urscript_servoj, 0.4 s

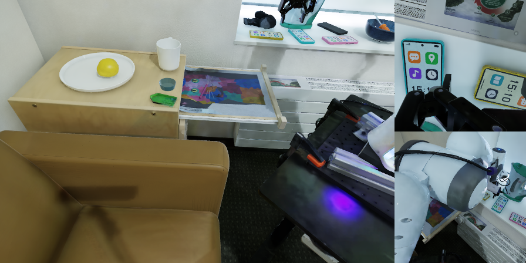R joints -37 41 1 -93 -3 135 0, 553 -417 123, -1 -3 -100, 59 81 -3, 88. Camera 99 624 490, 47 -51 -72, -69 -72 6
servoj([-0.6528, 0.7106, 0.0181, -1.6208, -0.0493, 2.3545, 0.0011])
rq_move(1)

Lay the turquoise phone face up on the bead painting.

servoj([-0.7347, 0.8003, 0.0180, -1.4701, -0.0176, 2.2726, -0.0842])
